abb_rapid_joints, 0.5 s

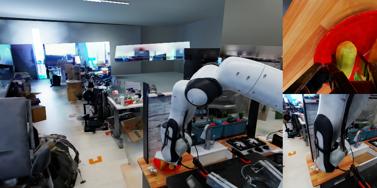R joints 44 68 -22 -106 14 175 70, 562 147 -12, 21 -24 -95, 74 67 0, 42. Camera -240 619 691, 92 -30 -24, -31 -95 0
MoveAbsJ [44.1,68.0,-21.9,-105.9,13.9,174.5,69.8], vmax, fine, tool0;
g_MoveTo 41.5;

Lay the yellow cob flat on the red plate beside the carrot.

MoveAbsJ [45.8,59.6,-23.6,-112.9,13.4,173.0,68.0], vmax, fine, tool0;
g_MoveTo 42.2;
